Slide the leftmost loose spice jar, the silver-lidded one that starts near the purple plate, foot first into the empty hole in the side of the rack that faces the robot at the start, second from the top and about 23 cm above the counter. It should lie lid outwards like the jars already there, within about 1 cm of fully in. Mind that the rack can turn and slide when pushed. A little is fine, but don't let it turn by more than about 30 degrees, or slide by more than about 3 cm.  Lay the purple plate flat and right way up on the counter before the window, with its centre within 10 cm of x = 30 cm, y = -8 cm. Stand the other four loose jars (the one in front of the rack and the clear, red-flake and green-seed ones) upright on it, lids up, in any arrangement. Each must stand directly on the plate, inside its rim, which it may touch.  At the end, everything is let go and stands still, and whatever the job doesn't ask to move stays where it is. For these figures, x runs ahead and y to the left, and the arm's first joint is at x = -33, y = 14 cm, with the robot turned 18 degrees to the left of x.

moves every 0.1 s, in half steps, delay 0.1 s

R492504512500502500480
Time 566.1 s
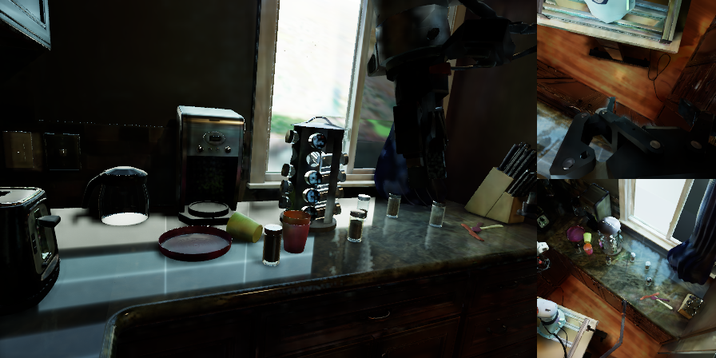C511 R561522349521597485435503424087e647425302

R486508522500506500480
R468516546502512502483
R455520568502518502493
R437528597502526502500
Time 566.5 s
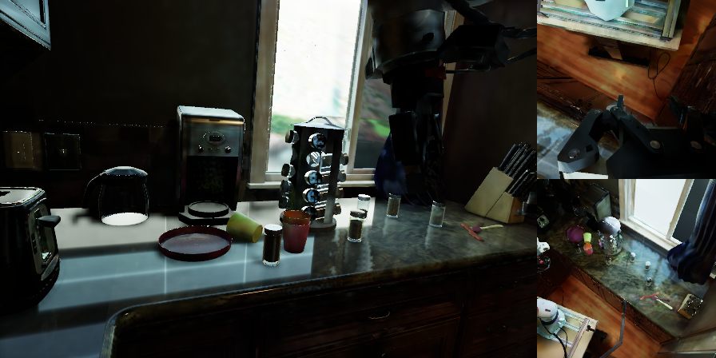C511 R559523351520597485433502425067e645424304

R423536617502530500500
R413542631502534500500
R405546639502534500500
R403548641502536500500
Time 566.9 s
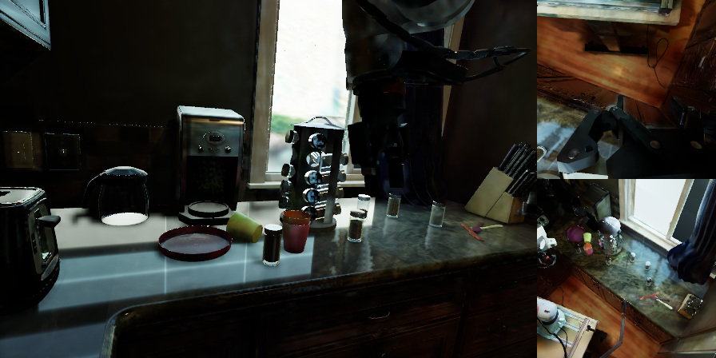C511 R550528366516597484424502435068e633422314

R401548641502536500500
R401548641502536500500
R401546641502536500500
R401550641502536500500
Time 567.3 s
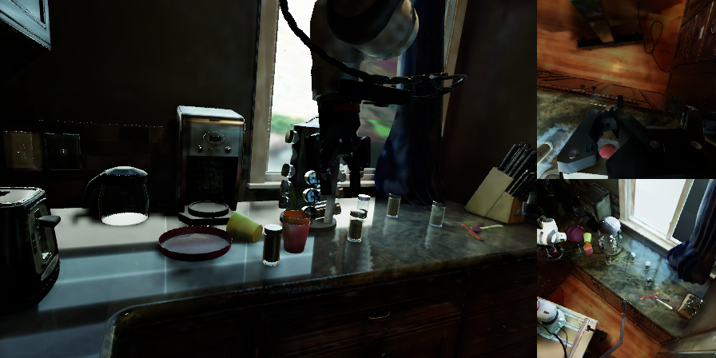C511 R538535385512598482414501449068e619423330

R403554641504536500500
R405564639504536500500
R407570635504536500500
R417572621504534500500
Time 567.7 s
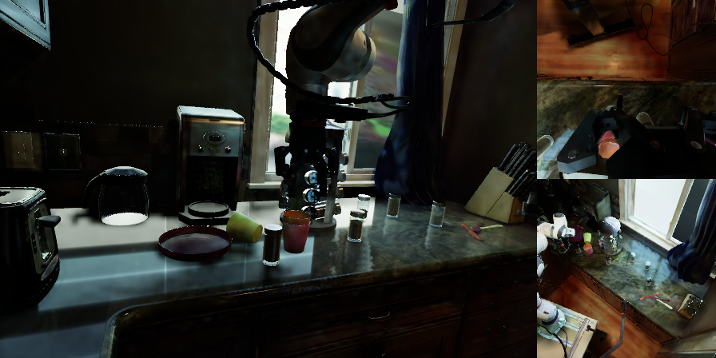C511 R525543403507598481406500465068e607430346

R425570609504530500500
R439558589504524500500
R451544572504520500500
R462528552504514500500
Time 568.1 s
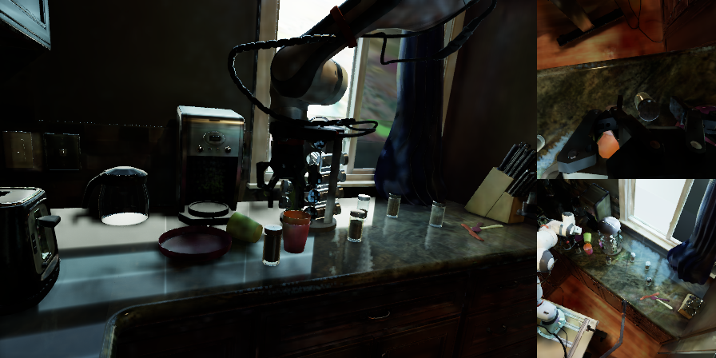C511 R516554417504598481402500478068e597439358

R474514540506512500500
R482504526506508500500
R490498520506506500500
R494496514504504500500
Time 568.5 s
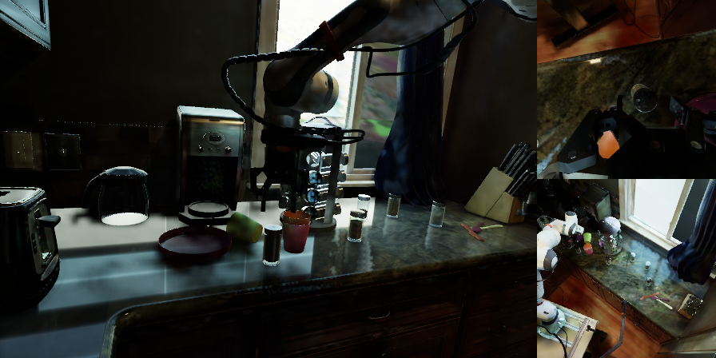C511 R513557421503598481402499482068e594444362

R496496512
R496496512
R496496512
R498498510
R498500508
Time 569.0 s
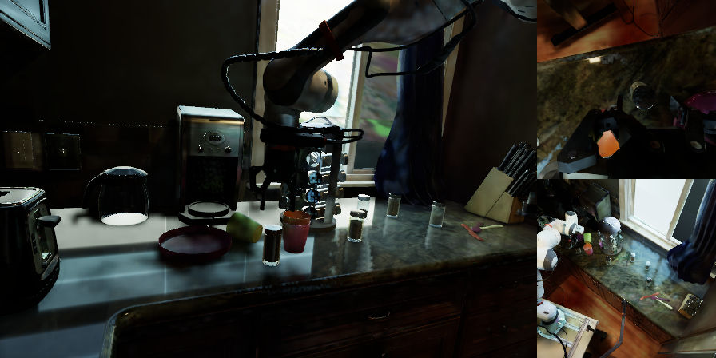C511 R512556422502598481401499484068e594444362

hold
hold
hold
hold
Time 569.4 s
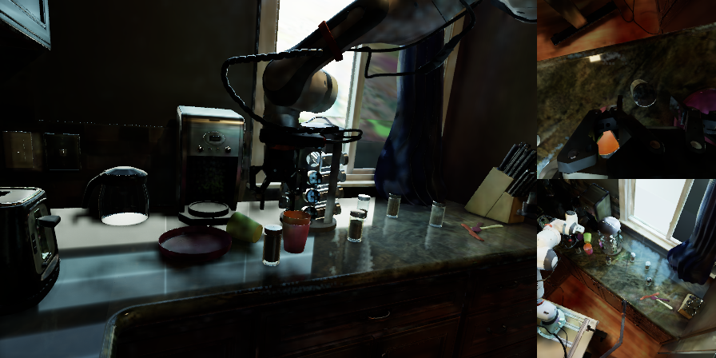C511 R512556423503598482401500484068e594444363

hold
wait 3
R500510498
R500522498
R498542498
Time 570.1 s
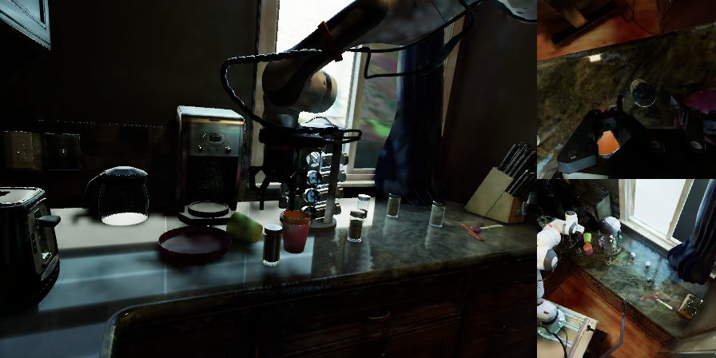C511 R512557423503598482401500484068e593445363

R498558498
R498570498
R498574496
R500564496
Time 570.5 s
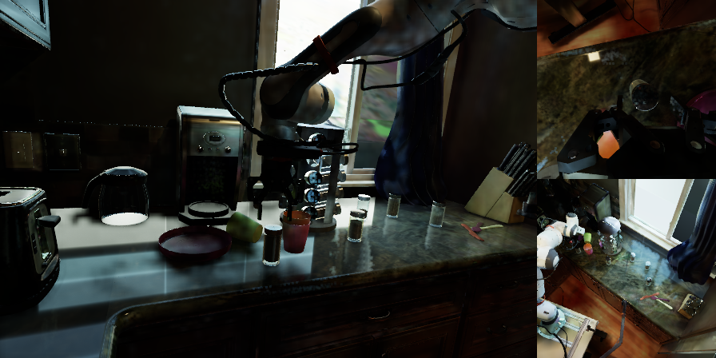C511 R511563423503598482401500484068e592447364

R500554496
R502534496
R502522498
R502508498
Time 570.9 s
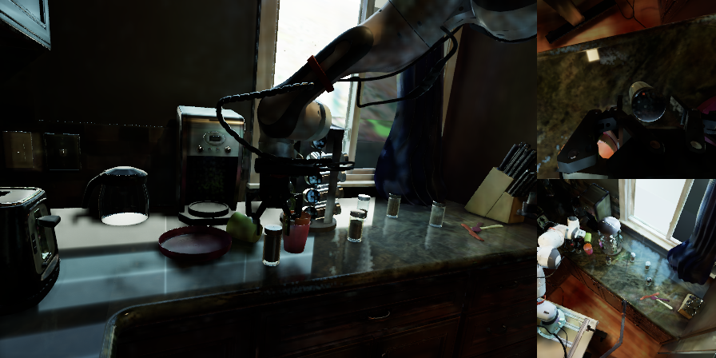C511 R510573423503598482401500484068e589451367

R502502498
hold
R504500498
R504500498
R504500498
R504498498500500500460
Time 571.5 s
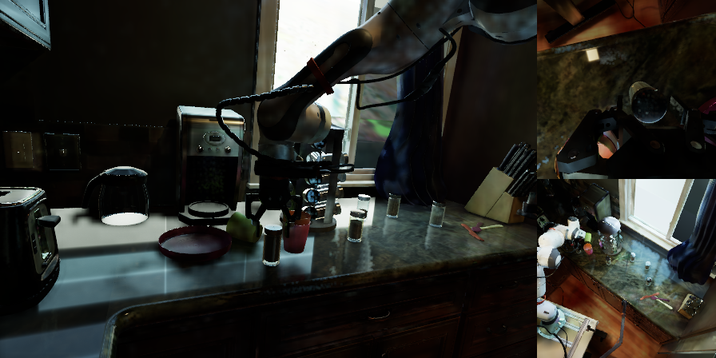C511 R510574423503598482401500484068e589451367

R504498496500500500460
R504498496500500500460
R504498496500500500460
R502498496500500500460
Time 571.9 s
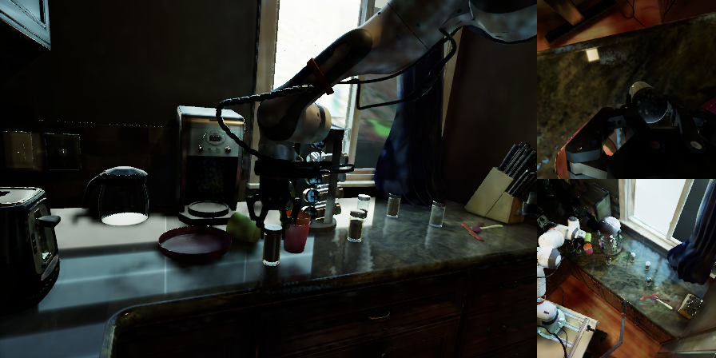C511 R510574423503598482401500484046e589451367

R502498496500500500460
R504498496500500500460
R504498496500500500460
R504498496
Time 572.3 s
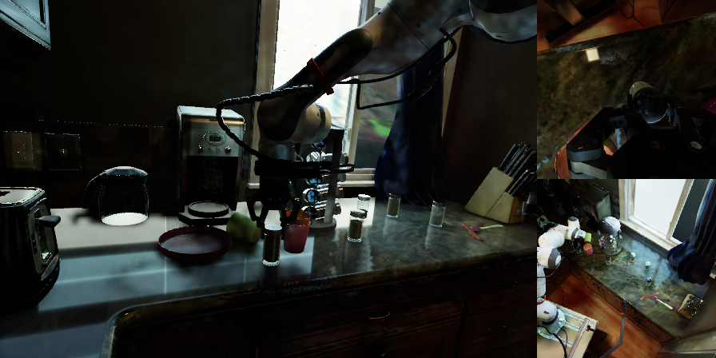C511 R510574423503598482401500484043e589451367

R502498496
R502498498
hold
hold
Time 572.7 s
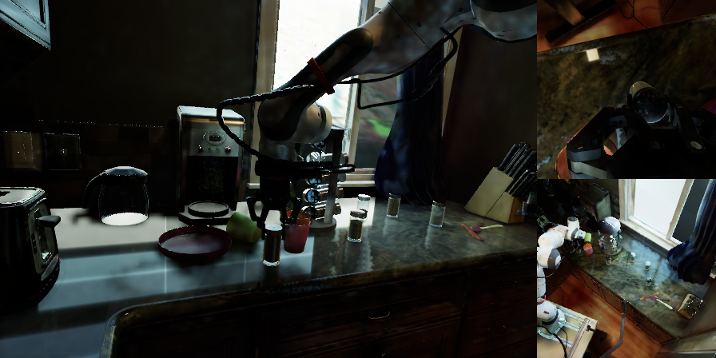C511 R511574423503598482401500484043e589451367

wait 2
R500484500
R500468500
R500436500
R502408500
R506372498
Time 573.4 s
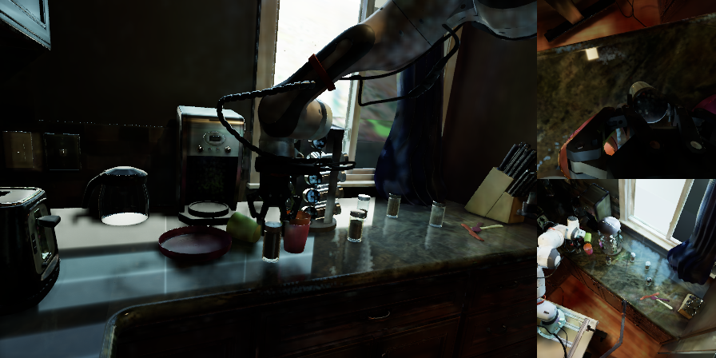C511 R510570424502599483401499484043e590449366

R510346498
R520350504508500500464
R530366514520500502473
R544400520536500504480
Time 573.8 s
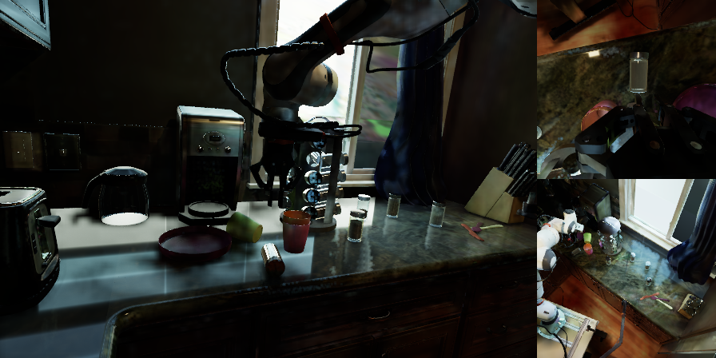C511 R511550425501599487401499484015e595442360

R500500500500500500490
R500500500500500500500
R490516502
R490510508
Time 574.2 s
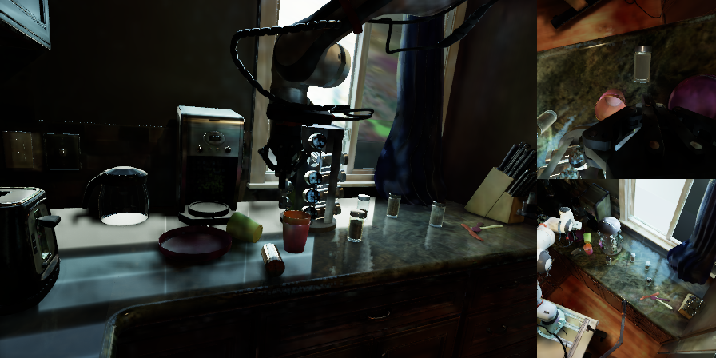C511 R514542426500600495401500483000e599437355

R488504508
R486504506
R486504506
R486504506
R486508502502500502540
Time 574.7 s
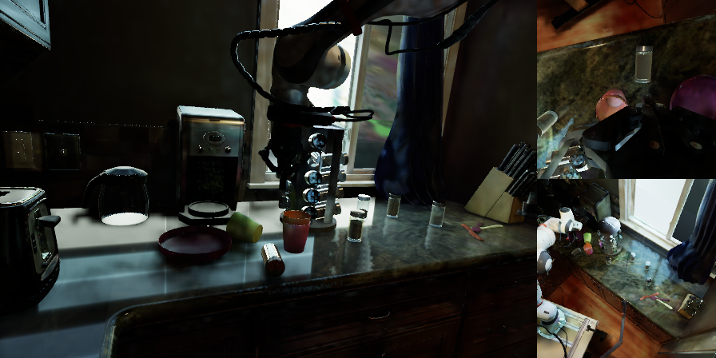C511 R514543426501600494401500484000e599437355

R486512500506500502540
R488520492518500504540
R492526488528500504540
R502534478540500504540
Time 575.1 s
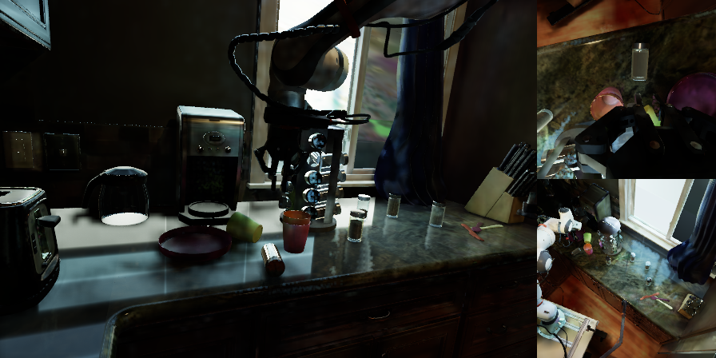C511 R511544427499600498401499483025e598437355

R510534466546500504538
R516530458552500506529
R520528454554500508521
R522528452554500508512
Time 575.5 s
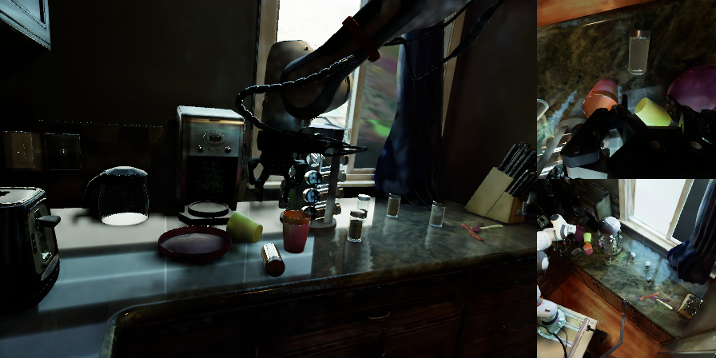C511 R509551425497598522401501483060e598435350

R522528450552500510500
R520528452552500510500
R516530452550498512500
R512530454550498512500
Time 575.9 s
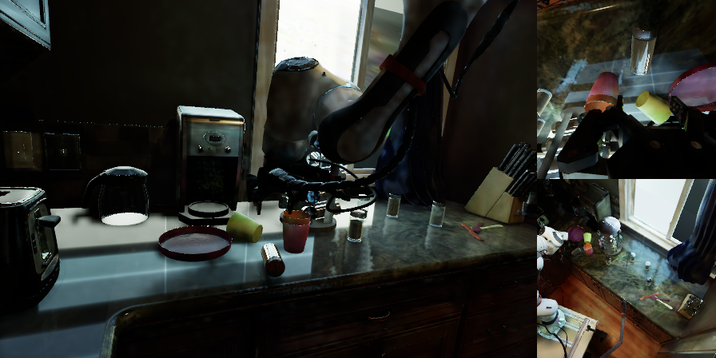C511 R510557420495587549401504483068e597433344

R508530456550498512500
R506532462550500510500
R504534466552500508500
R500536470554500508500
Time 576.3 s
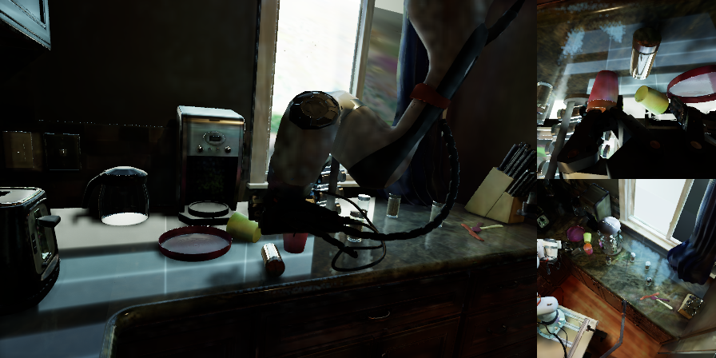C511 R511562414491571570402504483068e593434340

R498538470554500508500
R496538472552500508500
R494536474548498508500
R494528478540498506500
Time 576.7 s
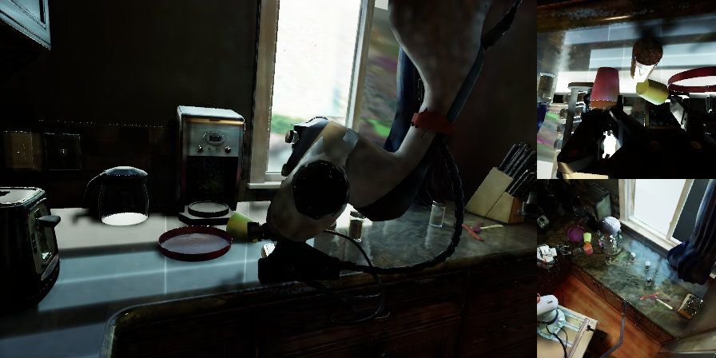C511 R511567410490550586401505485068e584439335

R494522482532496506500
R492514490522496504500
R490508494516496504500
R488502498510496504500
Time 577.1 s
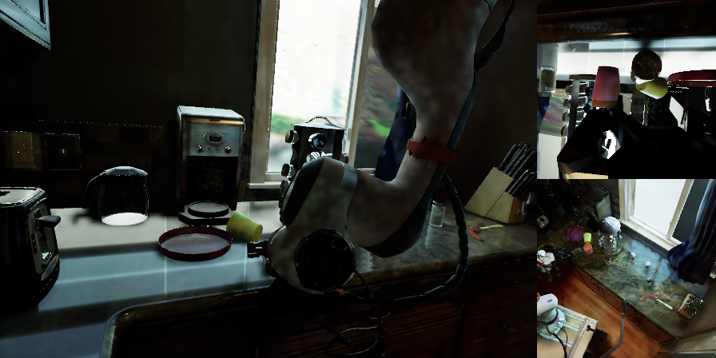C511 R512571407489536593401506486068e577444331

R490500498508496502500
R490498496506496502500
R492500496
R492500494
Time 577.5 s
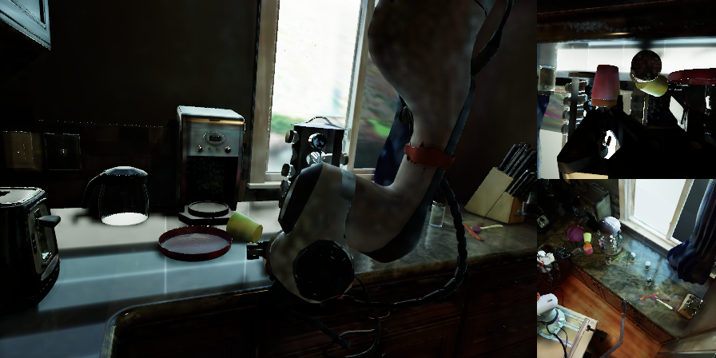C511 R511571408488534593401505486068e576445331

R494502494
R498502498
R500502500
hold
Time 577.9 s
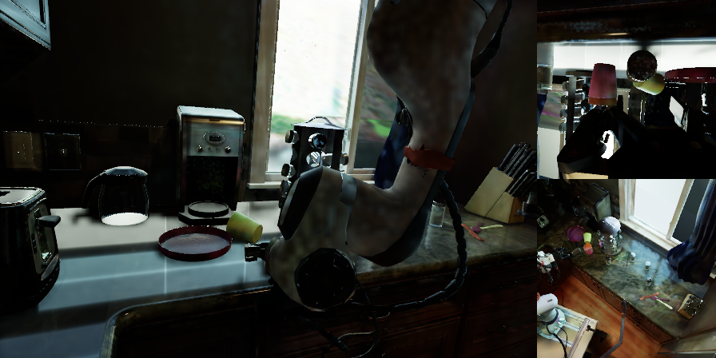C511 R510571407487532594401505484068e575445331

R502500504
R502500504
hold
hold
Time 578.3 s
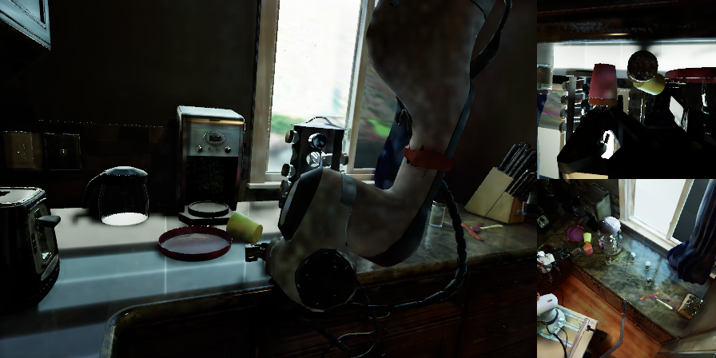C511 R511571407487532594401505484068e575446331

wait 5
R500512504
R500526510
R500544516
R500560520
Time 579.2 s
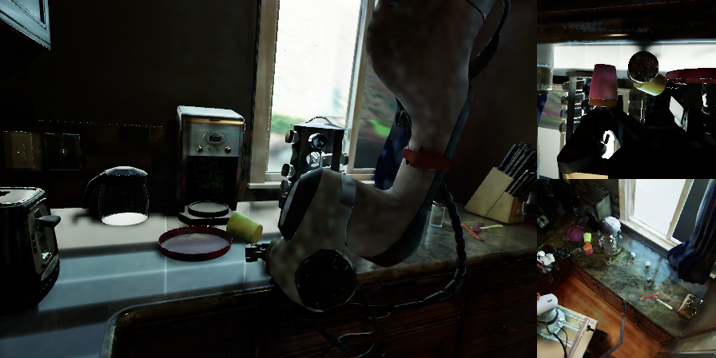C511 R511572408487532594401505484068e574446331

R498568522
R496568522
R494556518e472540528
R494544512e482530528
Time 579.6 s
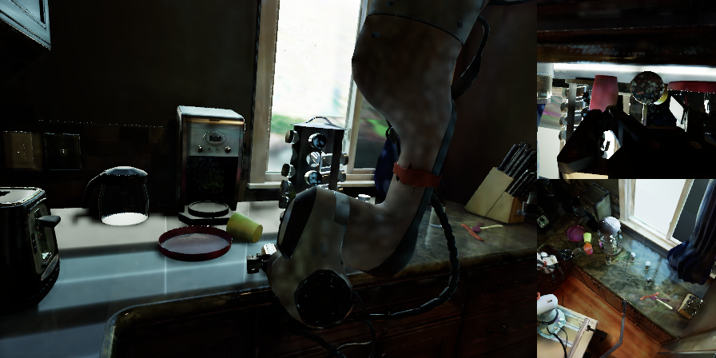C511 R511580411487532594401505484068e570451333

R494526508
R496512506
R498504504
hold
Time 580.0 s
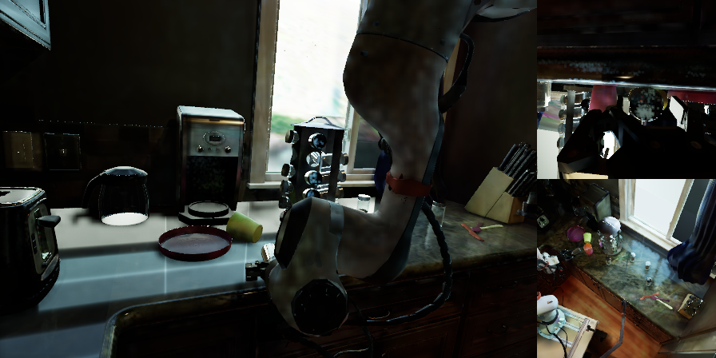C511 R511584412487533594401505484068e569454336

hold
hold
R500502500500498500460
R500502502500498500460
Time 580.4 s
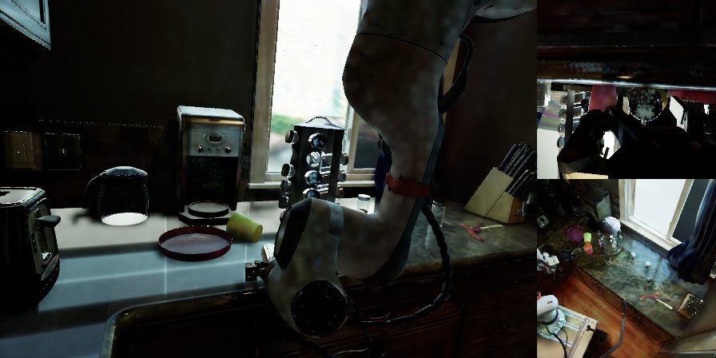C511 R511584412487532594401505484067e568454337

R500500502500500500460
R502500502500500500460
R500500500500500500460
R500500500500500500460
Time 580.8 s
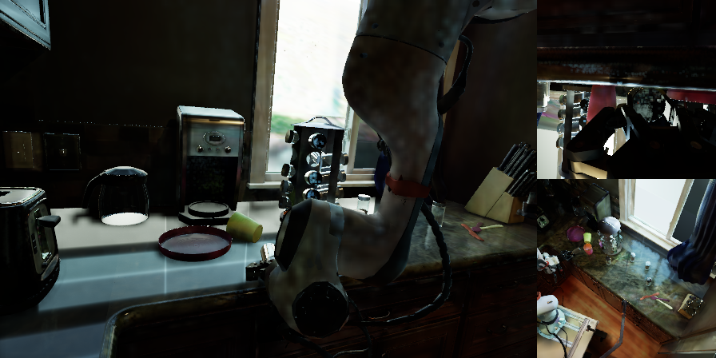C511 R511584412486532594401505484043e568455337

R500500500500500498460
R500486500500500498460
R500472500
R500442500
R500412500
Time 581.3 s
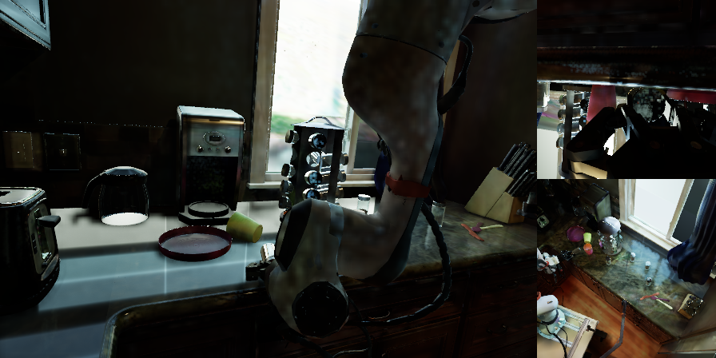C511 R510584412486532594401505484043e569454337

R504372502
R514344502e606394495
R534328510e628384493
R550324516494502496490
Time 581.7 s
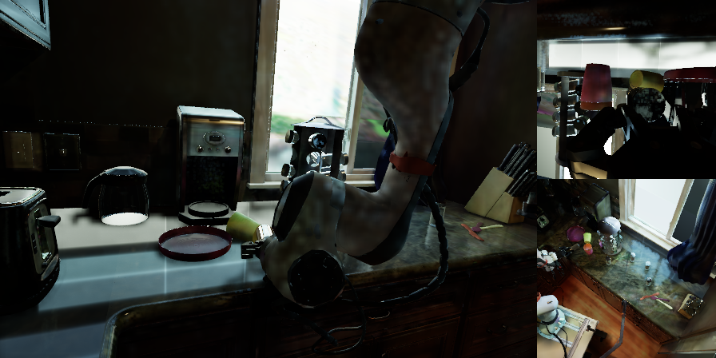C511 R507570414485530594402504483043e575447336

R572334529490500496490
R584348537484498496490
R598366551482496494490
R605378563482492496490
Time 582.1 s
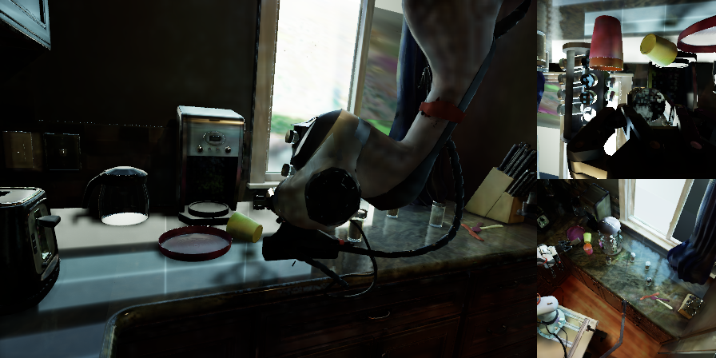C511 R513547421486531594401503484043e592434336

R609390569482490496490
R609396569482490496490
R605400567482490498490
R599400563484490498490
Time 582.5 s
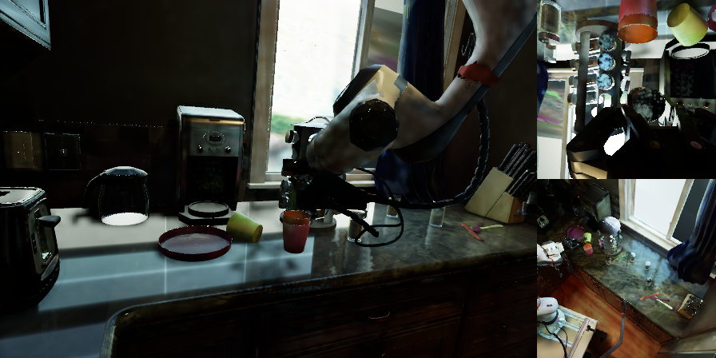C511 R526534433485537592401502483043e609426336

R586410555486490498490
R576418547486490498490
R558434531488490500490
R540444524490490500490
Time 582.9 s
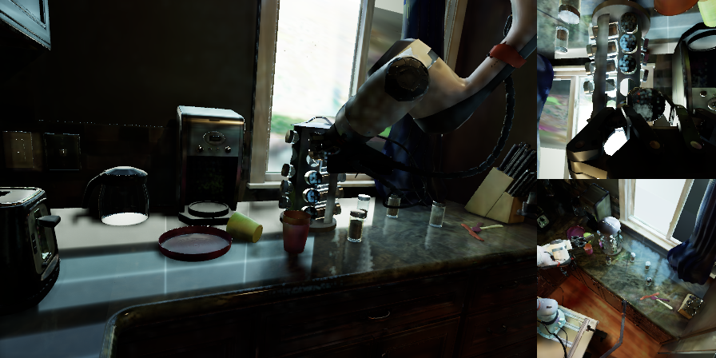C511 R541520446484544588402501481043e624423334

R522458512494490500490
R510470506496492500490
R502480498496492500490
R498484494496492500490
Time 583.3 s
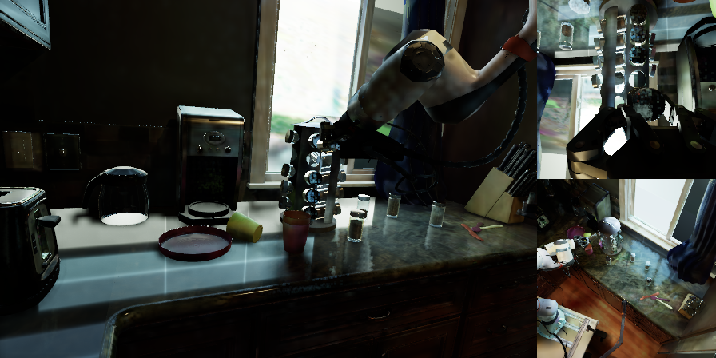C511 R546516450483545587402500480043e629422333

R496486492496492498490
R498486494498494498490
R498484494498494500490
R498484494498494500490
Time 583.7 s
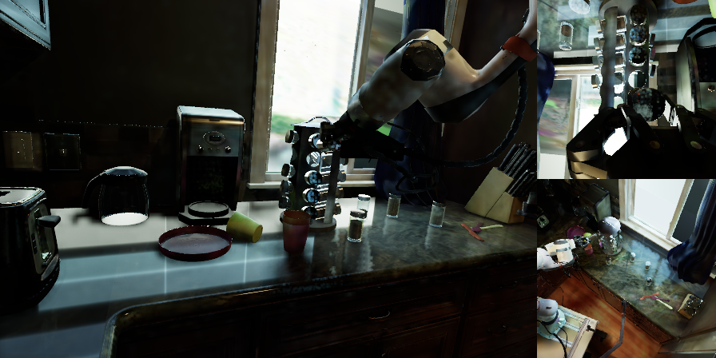C511 R546516450482546587402501480043e629422332

R498486494
R500488496
R500494496
hold
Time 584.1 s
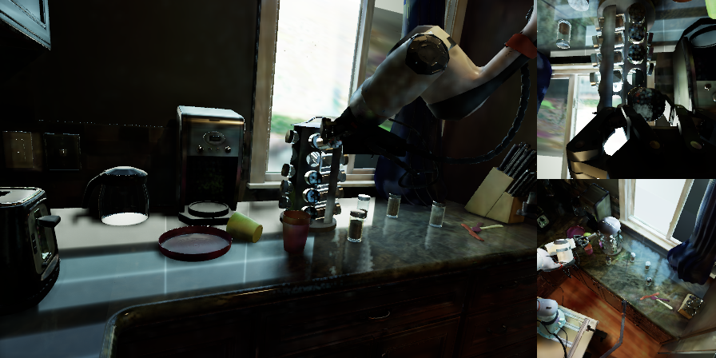C511 R546513450480546586403501477043e630422332

R498504496
R498506496
R498506496
R500506498
R502506498
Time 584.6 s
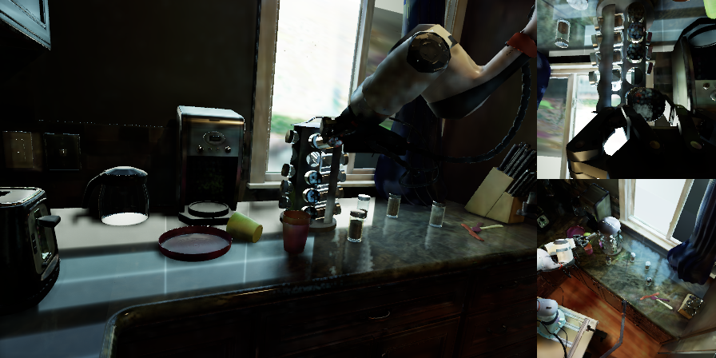C511 R545513449479547586403500477043e631422332

R502504500
hold
hold
hold
